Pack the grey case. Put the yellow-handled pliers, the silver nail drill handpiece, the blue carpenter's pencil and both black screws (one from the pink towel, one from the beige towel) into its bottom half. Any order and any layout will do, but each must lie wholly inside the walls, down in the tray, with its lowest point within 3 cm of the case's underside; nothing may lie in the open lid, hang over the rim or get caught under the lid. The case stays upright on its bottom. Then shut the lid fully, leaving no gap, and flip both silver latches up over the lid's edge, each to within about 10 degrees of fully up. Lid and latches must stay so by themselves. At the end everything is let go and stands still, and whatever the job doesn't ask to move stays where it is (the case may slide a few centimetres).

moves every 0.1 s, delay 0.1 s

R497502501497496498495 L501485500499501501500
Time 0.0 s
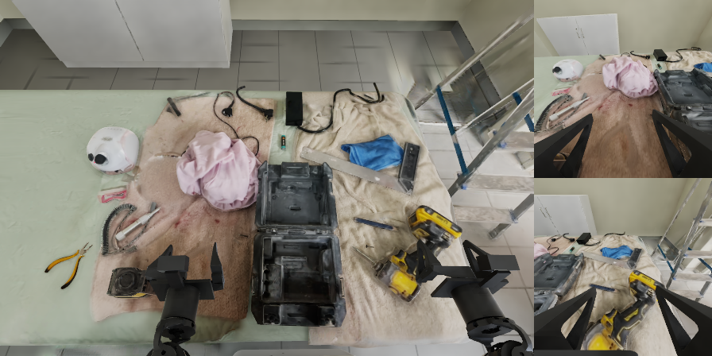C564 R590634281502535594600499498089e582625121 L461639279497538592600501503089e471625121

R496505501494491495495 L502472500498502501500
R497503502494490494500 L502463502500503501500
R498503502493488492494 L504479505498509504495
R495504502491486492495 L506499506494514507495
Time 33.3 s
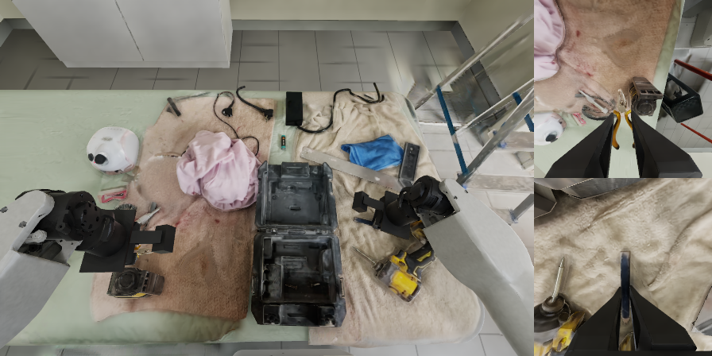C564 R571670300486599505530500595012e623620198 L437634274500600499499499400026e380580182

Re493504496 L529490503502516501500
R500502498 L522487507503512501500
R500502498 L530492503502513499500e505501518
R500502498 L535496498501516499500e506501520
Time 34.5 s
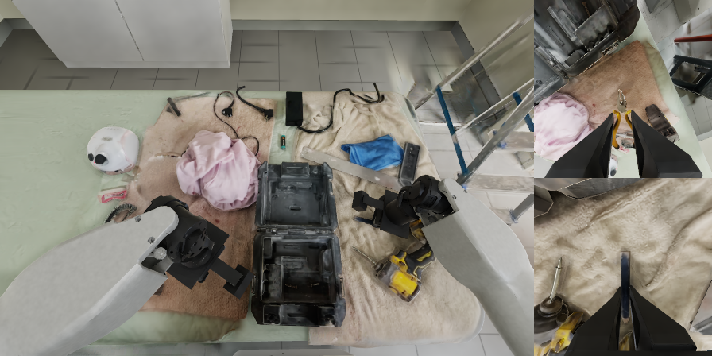C564 R572670300486599505530499595012e622621198 L471636271500600500444499417026e389584201

R500502498 L534508498500516500500e514504522
R500502498 L529506498500513500500e510498523
R501501498 L530502504502514499500
R500502498 L531500509503515500500
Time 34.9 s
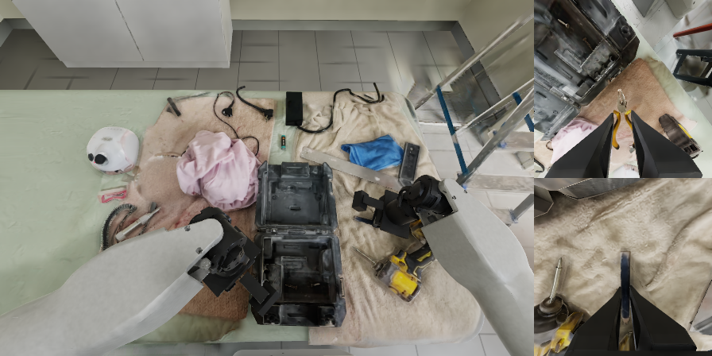C564 R572670300486599505530499595012e620622198 L483641268500600498429499430026e394587208

R500502498 L527503504501512500500
R501502498 L532506498500513499500e516502522
R500502498 L533508498501516500500e517499525
R500501498 L526503504502513500500
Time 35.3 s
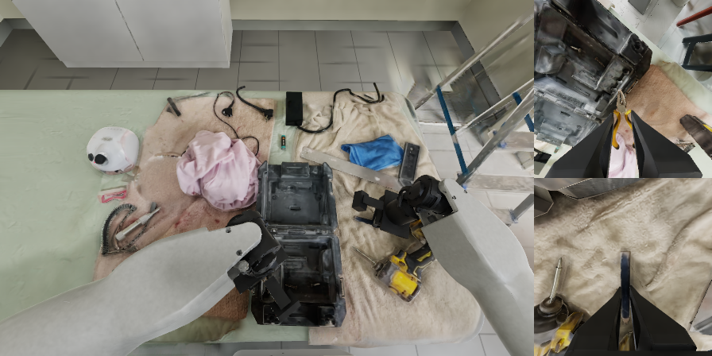C564 R572670300486599505530499595012e620622198 L495645267501600498417500445026e401590215

R500502498 L529500508502512500500
R501502498 L534504503501515500500
R501502498 L530506499501514500500e519499523
R500502498 L530507499501513499500e518496523
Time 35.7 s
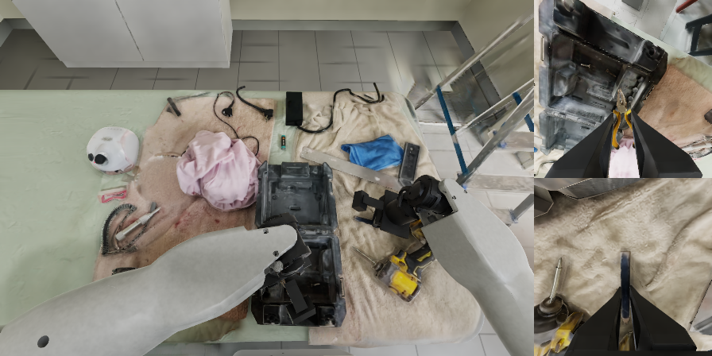C564 R572670300486599505530499595012e620622198 L506648268500600499408500462026e408592223

R500502498 L530506505502514500500
R501502498 L526504508502512500500
R500501498 L523512502501509499500
R500502498 L515518499500506500500e511500509
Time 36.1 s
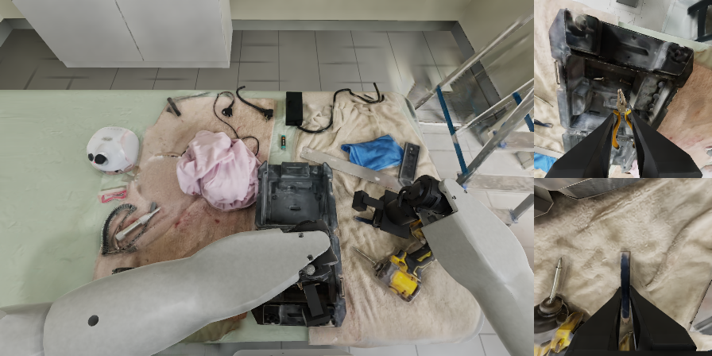C564 R572670300486599505530499595012e620622198 L517652268501600500402501478026e415592229

R501502498e495503496 L508519501500504501500e508498509
R500502498 L502513505
R500502498 L502507508
R500502498 L500508505
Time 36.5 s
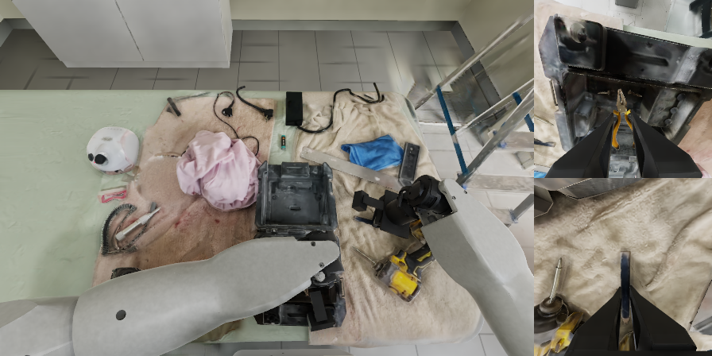C564 R572670300486599505530499595012e619622197 L520661267500600499401500483026e418593231

R501502498 L500508501
R501502498 L501507500
R500501498 L501504499e500497503
R500502498 L501503501e500496504
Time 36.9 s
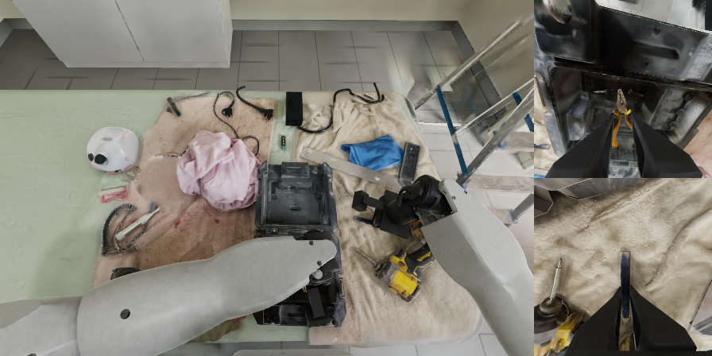C564 R572670300486599505530499595012e619622197 L519664267500600499401500483026e419593231

R500502498 L501503503
R501502498 L501502507
R500502498 L501502504
R500501498 L501500502
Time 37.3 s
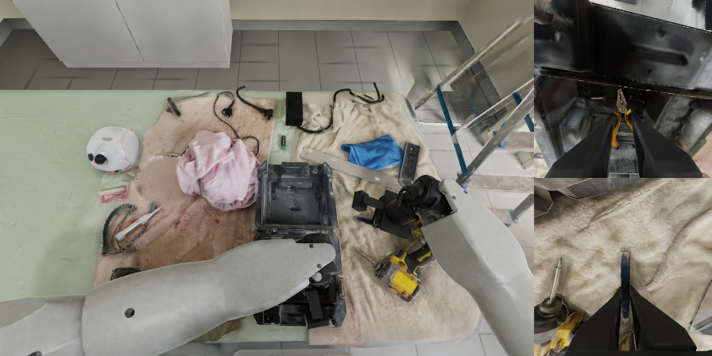C564 R572670300486599505530499595012e619622197 L519667267500600499401500483026e419593232

R500501498 L501498501
R501502498 L501498502
R500502498 L501498501
R500501498 L501498501
R501501498
R500502498
R501502498
R501502498
R501502498
R500502498 L500500500501500500514
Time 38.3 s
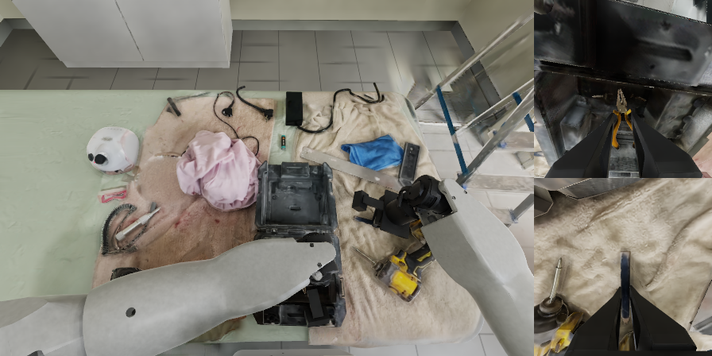C564 R572670300486599505530499595012e619622197 L520666268500600499401500483026e419593232

R501502498 L500500500500500500511
R500502498 L499500500500499500506
R500502498
R501501498
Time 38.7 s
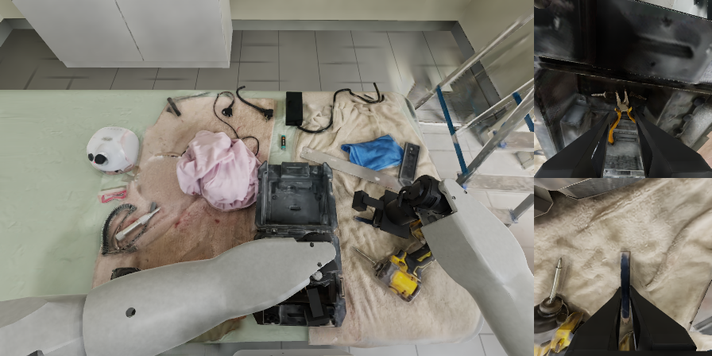C564 R572670300486599505530499595012e619622197 L520666268500600500401500483037e419593232

R500502498
R498487496500497500500
R495472494500493500500
R494463494499492501500
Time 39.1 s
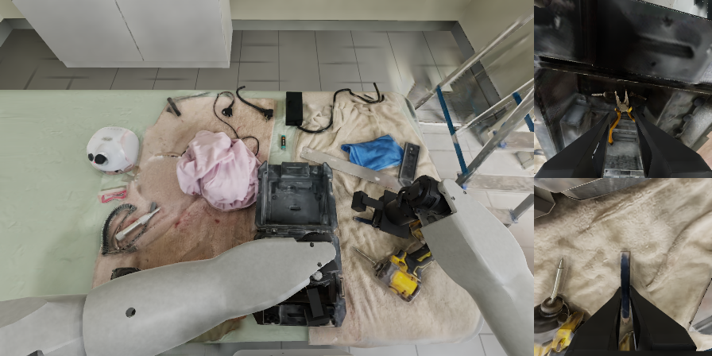C564 R570668299486599504528500596012e620622198 L520666268500600500401500483036e419593232

R497467499501491500500 L499485500
R496472501502489500500 L498470500500499500500
R492476495500487500500e520485514 L498461502
R494483495499491500500e520485513 L496473506501498500500
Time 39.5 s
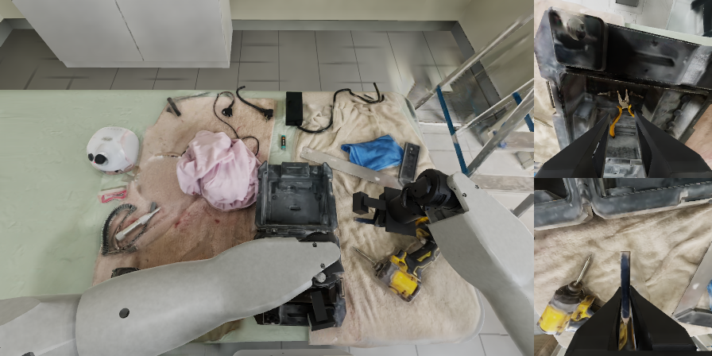C564 R567659297486599503514499599012e624619200 L520660267500600499402500483036e418592232

R498483497501489499500 L483485507501491500500
R497480499502485499500 L472489508500485500500e477484494
R493483496500488500500e517484514 L472495505499488501500e479484495
R489487493499487501500e518482516 L470497509500487501500
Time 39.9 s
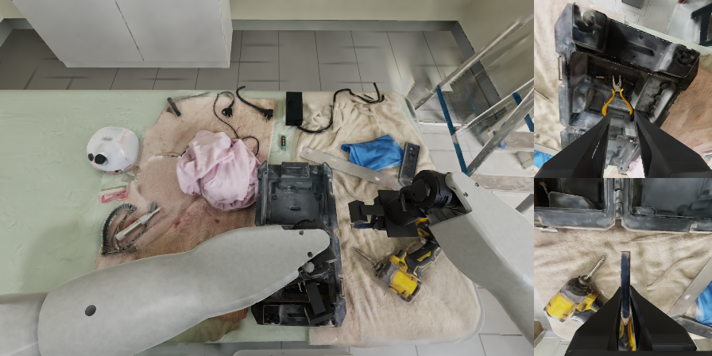C564 R563655293486599500496499600012e630615204 L513653269501600499405500469036e413587232

R492485495501484499500 L469496513501483500500
R500485501502489499500 L478498507500488500500
R493488497501488500500e512484514 L473502505500488501500
R489492492500483500500e513482517 L469502506499484500500
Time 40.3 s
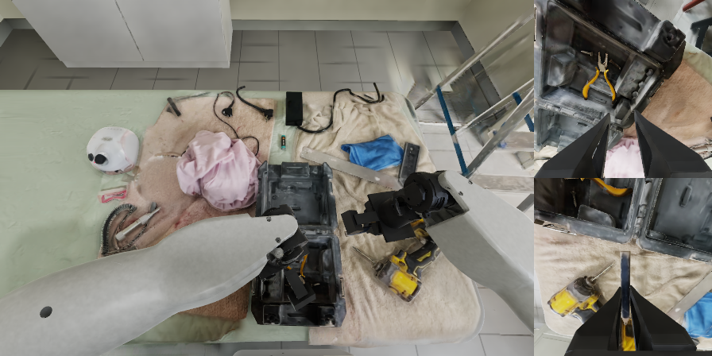C564 R558653291485599498478499597012e634610208 L503651274500600501412501452036e405583228

R496490496500488499500 L477502504499488500500
R497486502502489499500 L473501507500487501500
R491489496501484499500e507485516 L469500509500483500500
R491493494500488500500e509483516 L477501505500488500500e487491491
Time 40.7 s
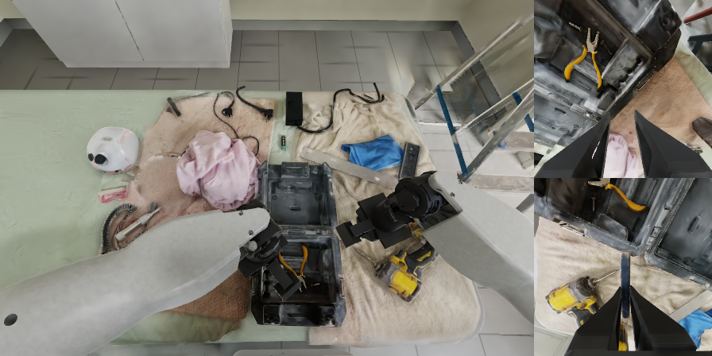C564 R554652287486599495458499591012e636606212 L494650276500600501423501436036e400581224

R493490497500488500500 L472501506500488501500
R495488500502484499500 L468500509499484500500
R494490498501488499500 L476498510500488500500
R492493494500488499500e504485516 L472501508500487501500
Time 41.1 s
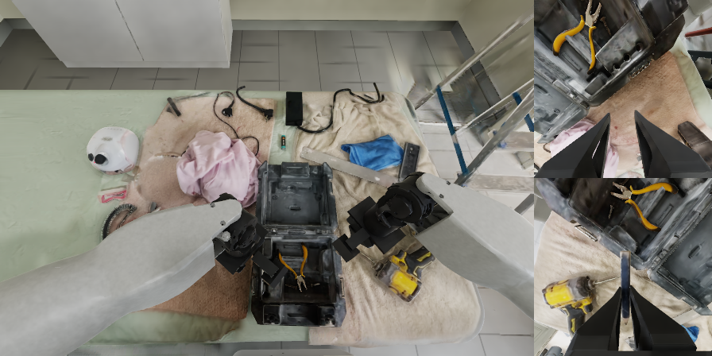C564 R550651285487599493442498581012e638602217 L485650279501600500437501422036e395579219

R488493491500483499500e504482519 L468502508500483500500
R492488498501487500500 L476502505500488500500
R494484504502488500500 L472502506500488501500
R490489497501484499500 L468500509500483500500
